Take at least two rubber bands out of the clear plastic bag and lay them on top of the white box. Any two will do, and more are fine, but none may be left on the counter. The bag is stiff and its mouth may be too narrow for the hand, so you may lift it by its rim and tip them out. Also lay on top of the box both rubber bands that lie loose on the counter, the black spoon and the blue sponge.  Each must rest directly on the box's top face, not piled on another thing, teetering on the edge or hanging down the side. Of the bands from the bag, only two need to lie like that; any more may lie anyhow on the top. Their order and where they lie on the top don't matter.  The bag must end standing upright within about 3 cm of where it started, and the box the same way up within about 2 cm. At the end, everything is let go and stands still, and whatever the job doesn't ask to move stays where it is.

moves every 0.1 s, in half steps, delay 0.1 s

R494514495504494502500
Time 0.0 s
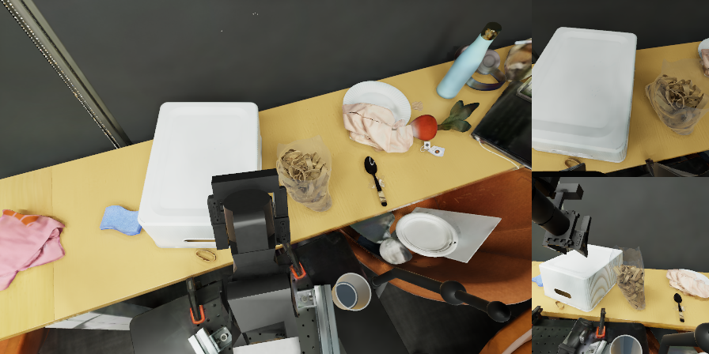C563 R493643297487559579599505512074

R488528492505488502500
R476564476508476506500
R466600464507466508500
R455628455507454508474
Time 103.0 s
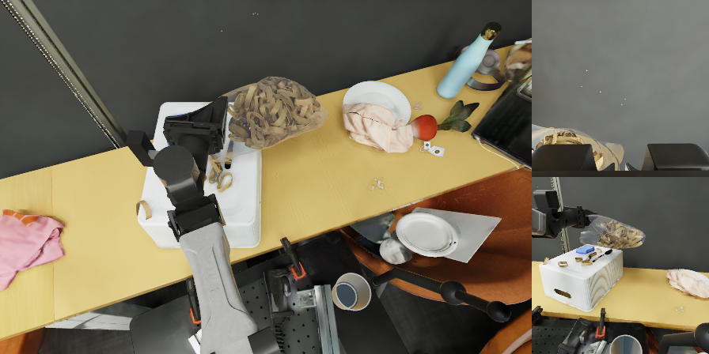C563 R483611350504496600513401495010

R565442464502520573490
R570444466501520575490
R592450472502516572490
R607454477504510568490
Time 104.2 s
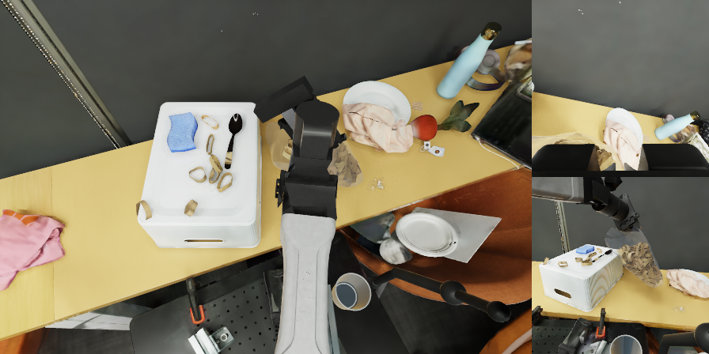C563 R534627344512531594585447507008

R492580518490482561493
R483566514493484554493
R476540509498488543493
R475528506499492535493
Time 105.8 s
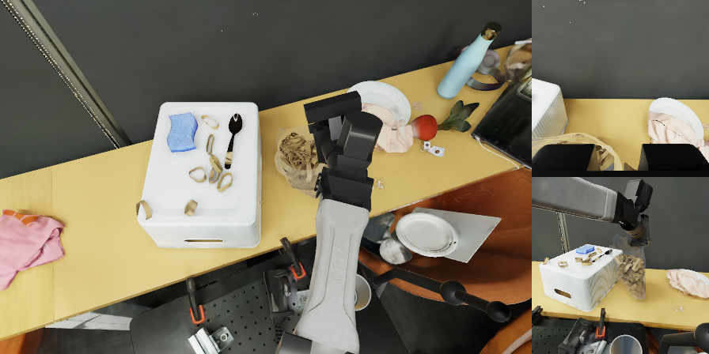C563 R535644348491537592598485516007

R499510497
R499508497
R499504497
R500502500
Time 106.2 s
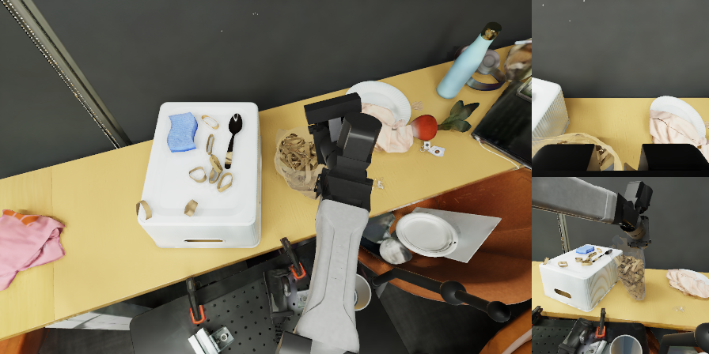C563 R535646347491538592598486516007

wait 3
R503512497495496498493
R508524493489494495493
R507536490485492495493
R511538494485492493493
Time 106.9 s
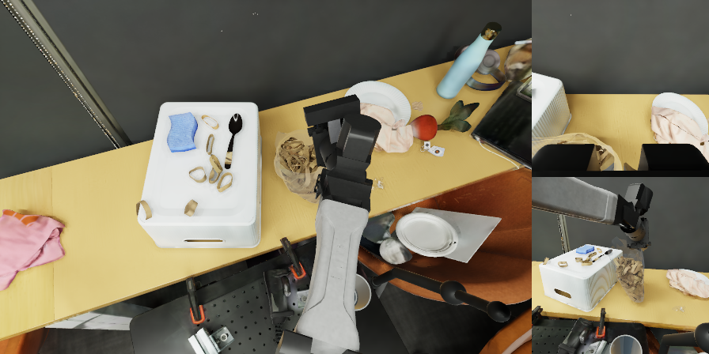C563 R535649346490542590598487517007

R512526499493494492493
R508514502499496493493
R504504502502496495493
R503508499
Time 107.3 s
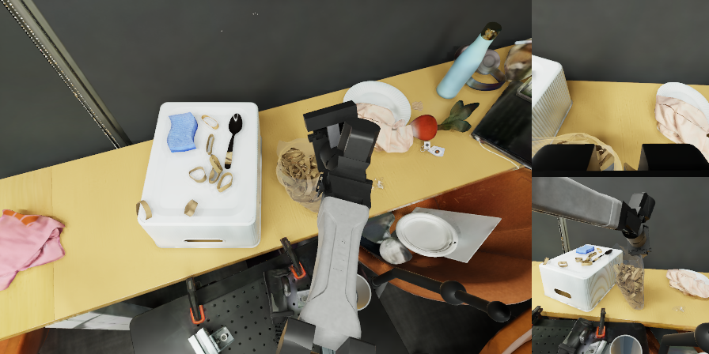C563 R536654346489546588597486519007

R502508496
R502504496
hold
hold
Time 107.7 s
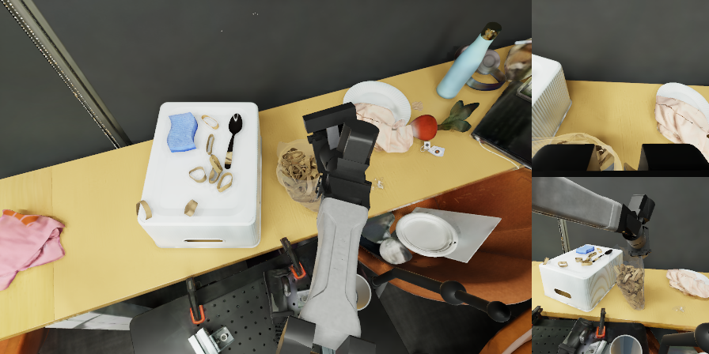C563 R536655346489546588597486520007

hold
hold
hold
hold
hold
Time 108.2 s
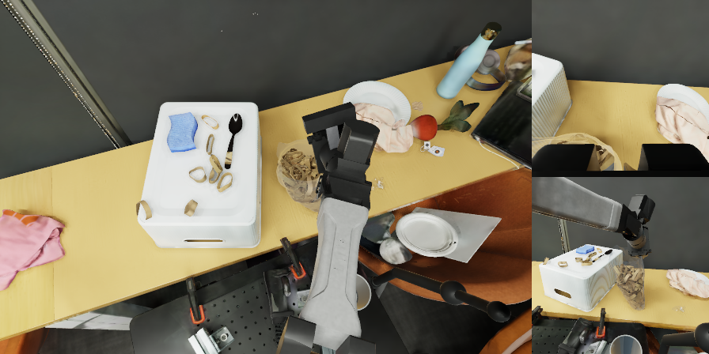C563 R536655346488546588597485521007

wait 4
R503500499500502500529
R503500499500502500529
R503500499500500500525
hold
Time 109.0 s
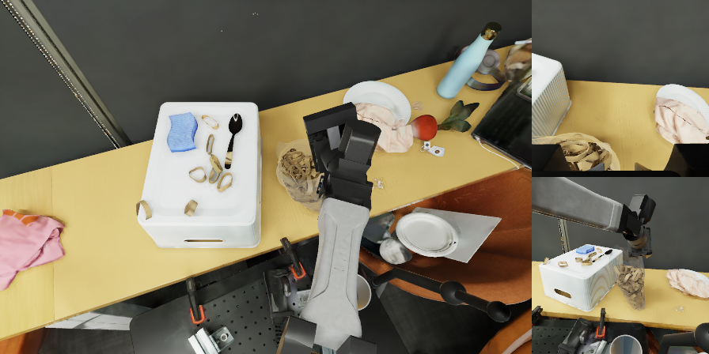C563 R537655346488546588597485521035

hold
R496502498
R496502498
R496502498
R494486499
R490468498
R484434497
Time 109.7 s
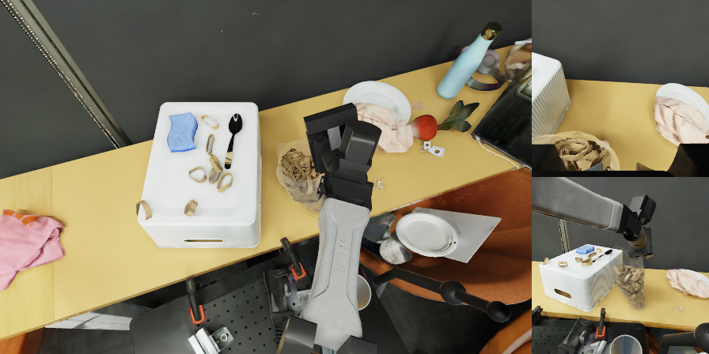C563 R537656345488547587597486521037

R483394503
R480360511512502497500
R475352511512502497500
R479364493512502497516
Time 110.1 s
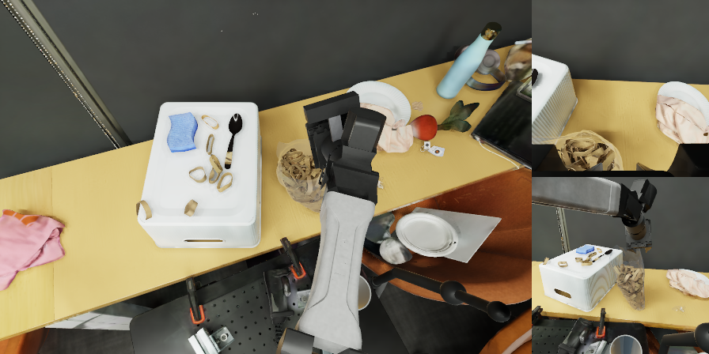C563 R534646343487550585597487522037

R485382480510504498516
R492414470507504499519
R495424472507504499509
R496434474507504499513
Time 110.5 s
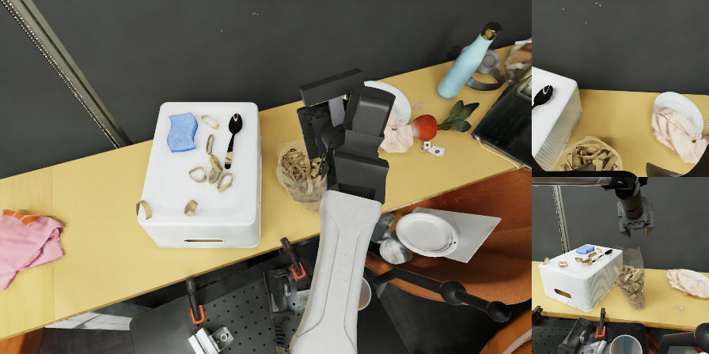C563 R532631340487549586596486523062

R499438478507504499505
R501446483507504499507
R501452487507504499500
R501460494507504499500
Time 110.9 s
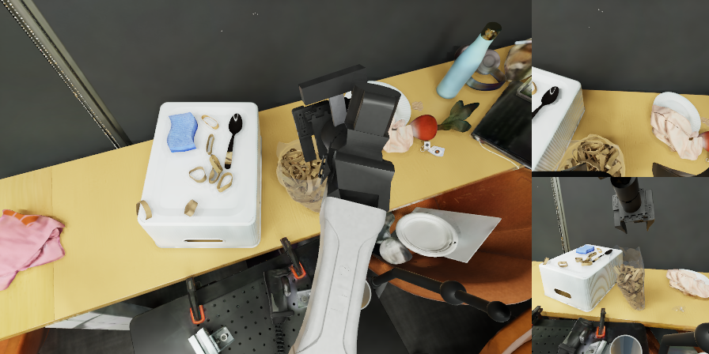C563 R531627337487549586596486523072

R500466496507504499500
R502468496507504499500
R502468496507504499500
R502470496507504499500
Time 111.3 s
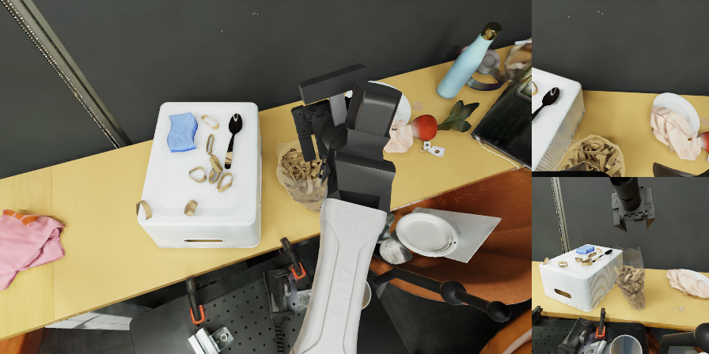C563 R531626336487548586596486523073

R502472496504504500500
R502474496504504500500
R501480498
R501492498
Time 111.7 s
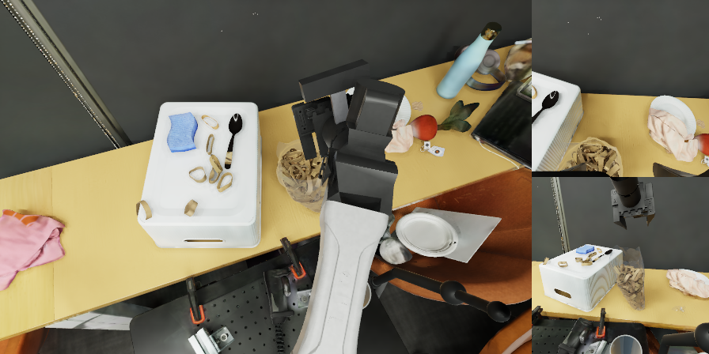C563 R531622336488546588596485522073

hold
hold
hold
hold
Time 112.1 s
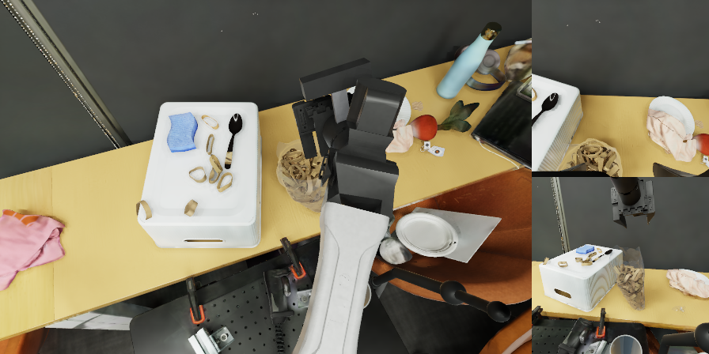C563 R531622336488546588597485521073

hold
R485506500497496501500
R469512495494494504500
R440518488488490508500
R410524485483486512500
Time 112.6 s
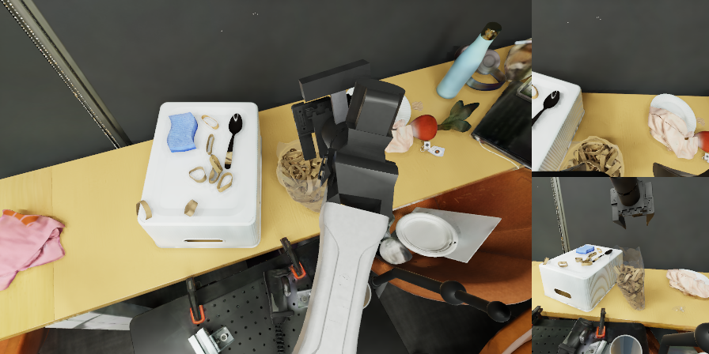C563 R530623335487548587597487522073

R379526480480482515500
R365524478478480519500
R358526474476480520464
R358528474475482521464
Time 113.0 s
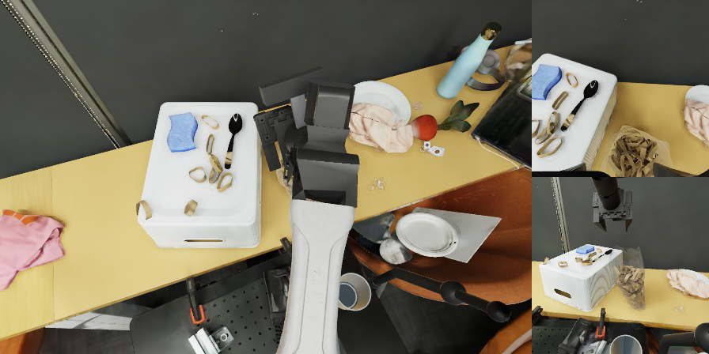C563 R510628330475558577594498533066

R357538476472482522469
R356550478468480523491
R354560482465480524500
R352568483462480525500
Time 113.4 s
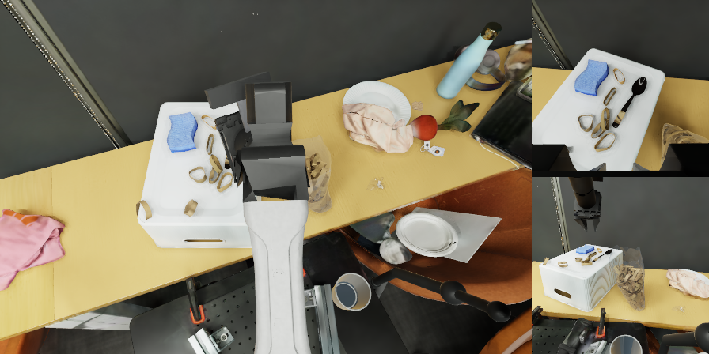C563 R487630324461564566590511542029

R351572480461480524500
R348570477461478524500
R355574475462478525500
R360576473462480525500
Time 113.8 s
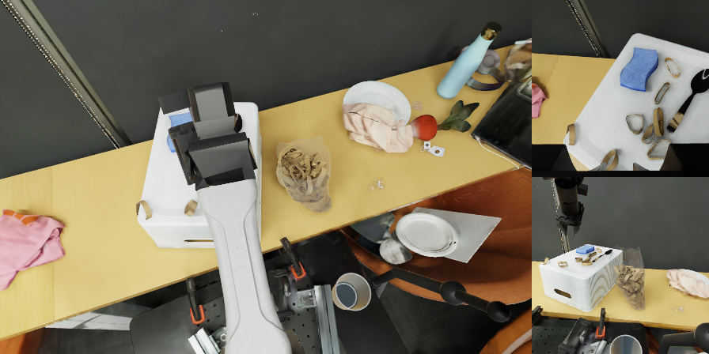C563 R463638320447569550583528549029

R384580475464482521500
R401582481468484518500
R426578484474488514500
R441578484474490513500
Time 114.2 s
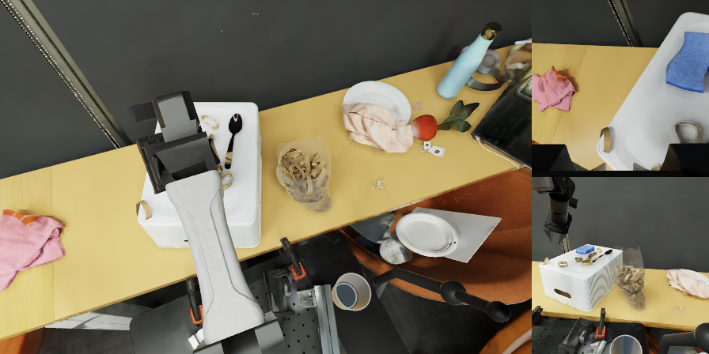C563 R446645316437569536575541552029

R456576482474490508500
R461574484478490505500
R469568486480492504500
R474564486481494502500
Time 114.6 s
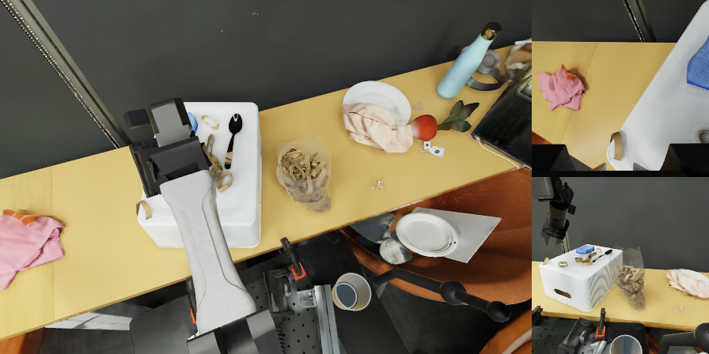C563 R441649315433567531571547552029

R481556489482494501500
R484552491485494500500
R485550493487494500500
R485546493487496500500
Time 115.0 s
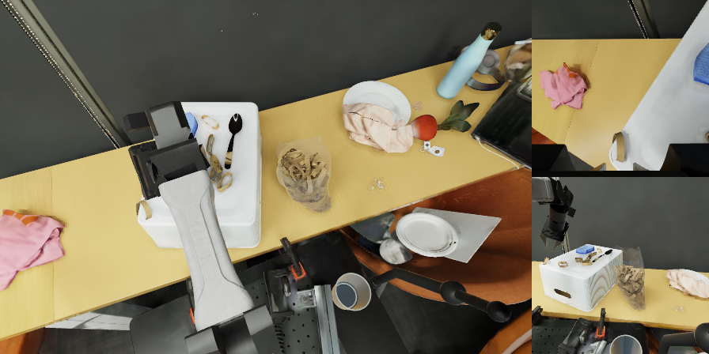C563 R439651314432567529570549551029

R488546492487496499500
R488546492487496499500
R490544493489496499500
R493530497492496498500
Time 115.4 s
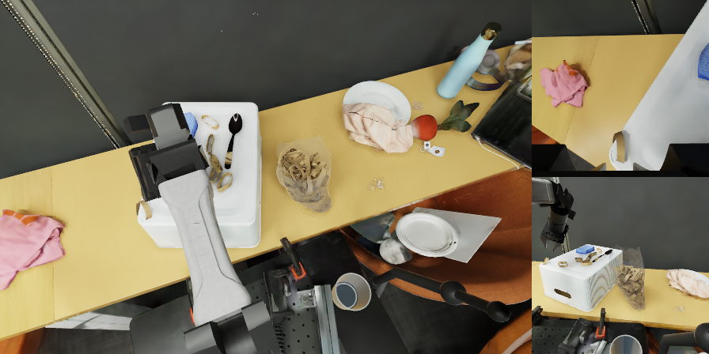C563 R438654314432568526570551550029

R496512498
hold
R500490500
R500488500
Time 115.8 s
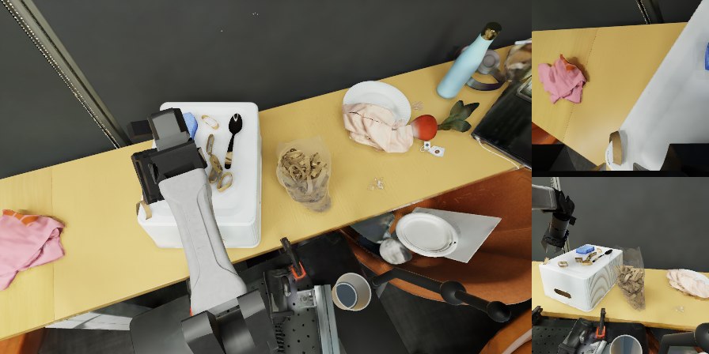C563 R438658313432569523570552549029

R500488500
R499488502
R501488503
R501490503
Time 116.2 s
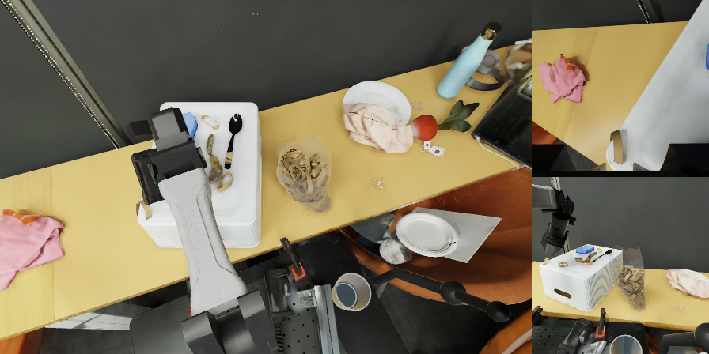C563 R438658313432569523570552549029

R502494501
R502496501
R502496501
R502496501
R490508502
R481520502
R472532503
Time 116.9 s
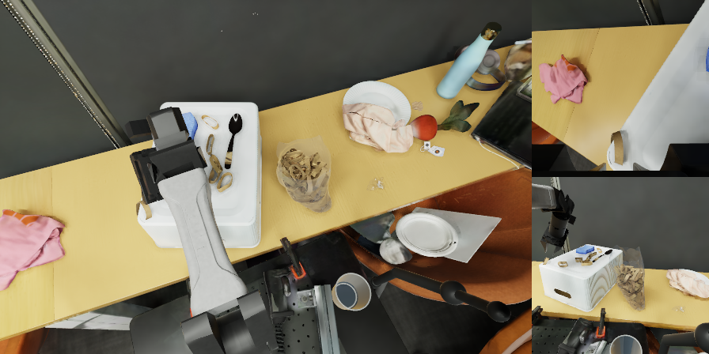C563 R437657313431569524569552550029

R470550497
R479560493491504496500
R486562492489506495500
R494556493489508495500
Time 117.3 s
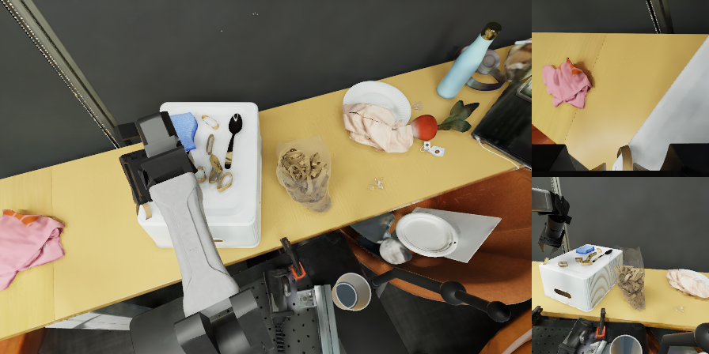C563 R431659314429566525567551555029

R498550495489508495500
R502540495491508496500
R502532495491506496500
R505530494491506496500
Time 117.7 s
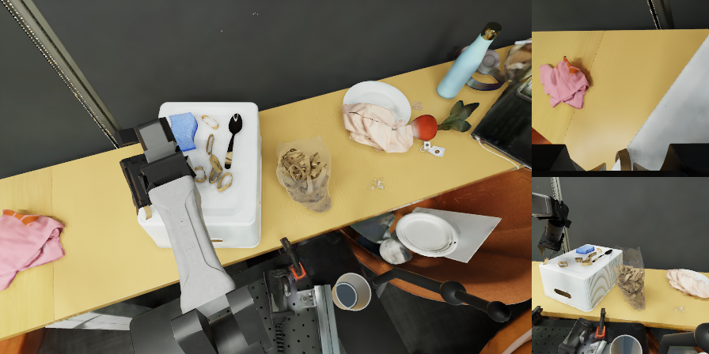C563 R430663314430567524567551553029

R504526495494506495500
R504526495494506495500
R504526495493506497500
R503520497493504497500
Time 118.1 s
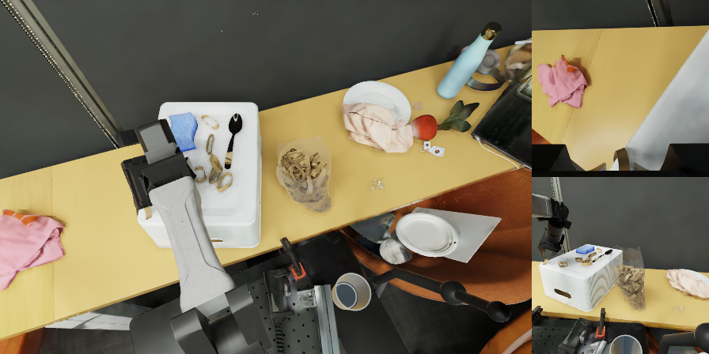C563 R431664313430568524568551552029

R503512499
R502506501
R500506500
R500506500
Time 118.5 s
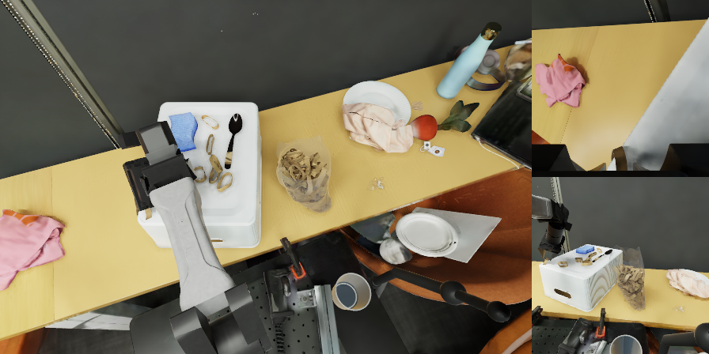C563 R431665313431568524569552550029

R500506500
R500506500
R500506500
hold
hold
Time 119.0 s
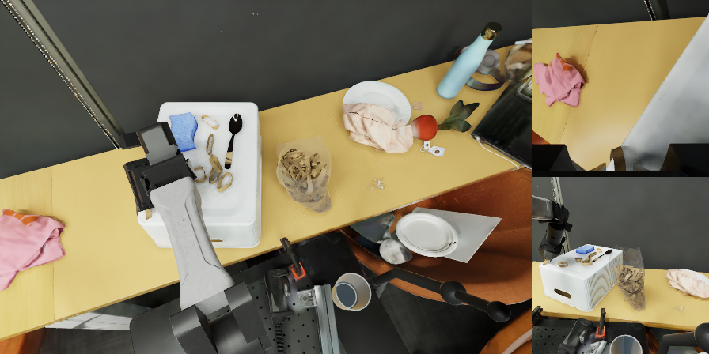C563 R431666313432569524569552550029

hold
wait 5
R499498502502500501495
R499498502502500501495
R500498500502500501495
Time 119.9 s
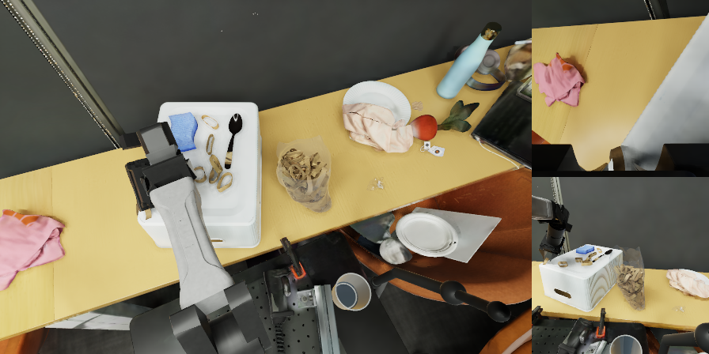C563 R431666313432569524570552550023

R500498500502500501495
R500498500502500501495
R500498500502500501495
R501498498500500500495
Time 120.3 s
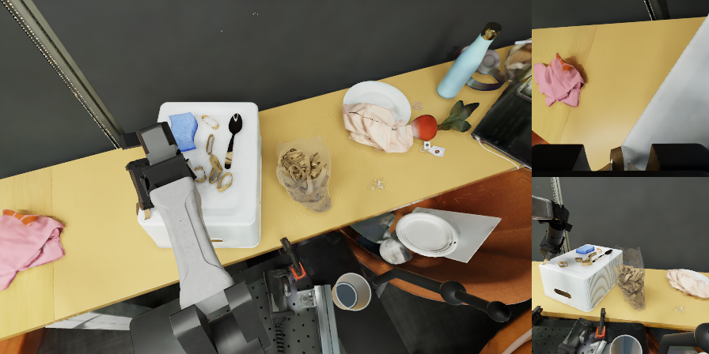C563 R431666313431569524569552550015

R501500498500500500495
R501500498500500500495
R501500498500500500495
R501500498500500500495
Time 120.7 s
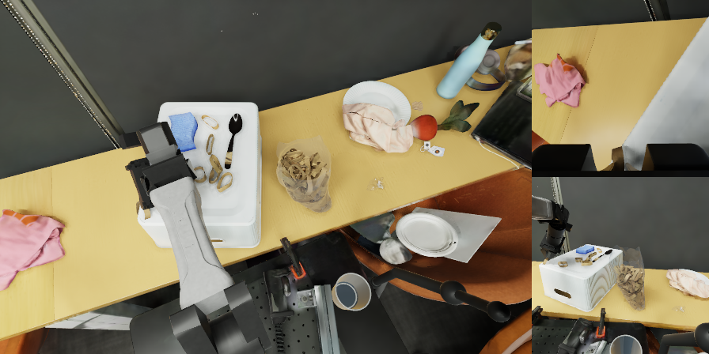C563 R431666313431569524569552550010

R503500499500500500507
hold
R504494500
R507488503
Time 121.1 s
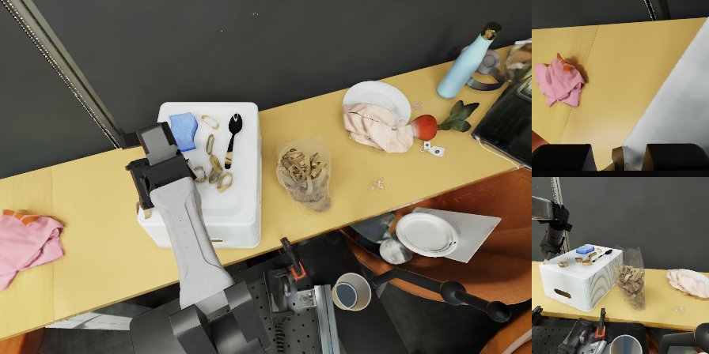C563 R431666313431568524569552550010

R509482504
R510476507
R508474510
R507472514
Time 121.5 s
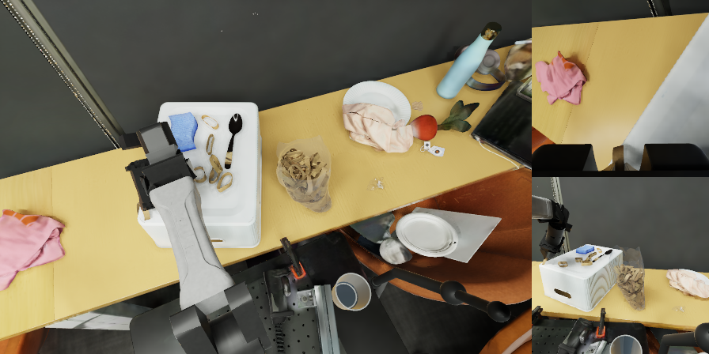C563 R431666312431569522569553549010

R505476518506500501500
R505480518
R505484518
R505488518
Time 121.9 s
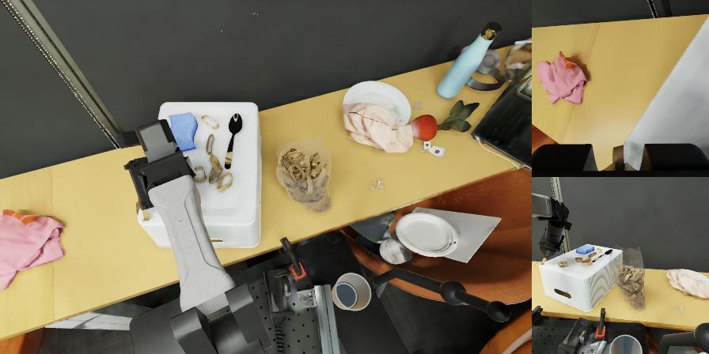C563 R431664312431569522569553549010

R505488518
R505488518
R504492515
R503502508
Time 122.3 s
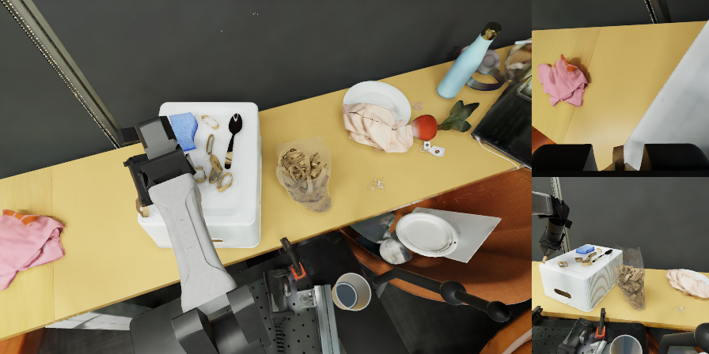C563 R432662313431568524569552550010

R499508502
R500508500
hold
hold
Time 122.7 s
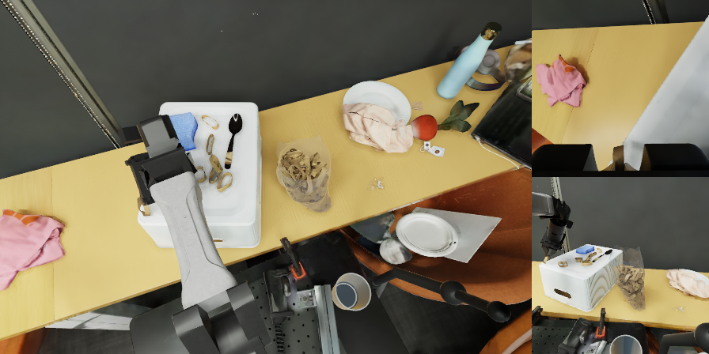C563 R432663314431569523569552550010

R498496499
R498496499
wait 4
R505484504
R512472508
R525472531499506506500
R538482551497512512500
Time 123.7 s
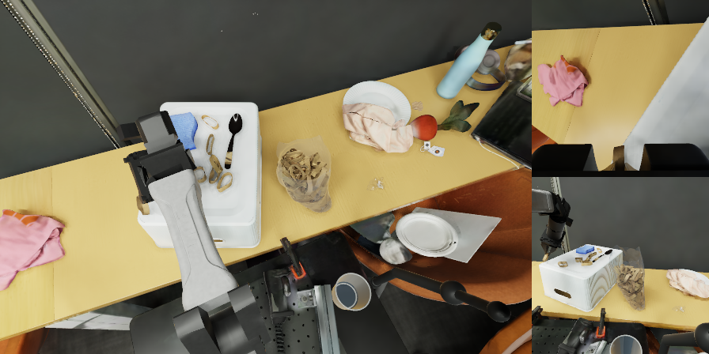C563 R433659314432569524570552550009

R546500558493518516500
R547510557487518518500
R529518542488514517500
R514522531490510517500
